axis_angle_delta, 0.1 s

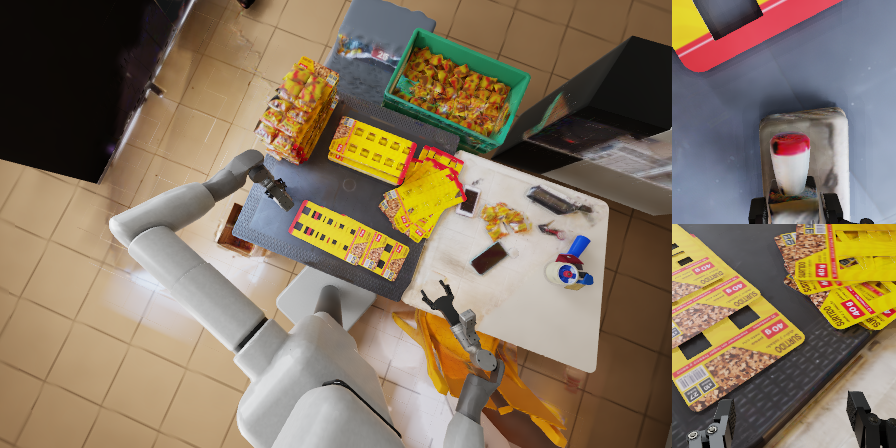R 379 -188 119, 32 86 -41, 94 -35 0, 72. L 254 514 50, -1 -11 -99, -100 10 0, 36. Camera 252 190 983, 7 6 -100, 68 -74 0

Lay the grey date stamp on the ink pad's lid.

right position: 0.0 0.0 0.0; rotation: -0.79 0.19 0.59 0.1
left position: -0.2 0.3 0.0; rotation: 0.74 -0.49 0.46 0.2; gripper: 0.0
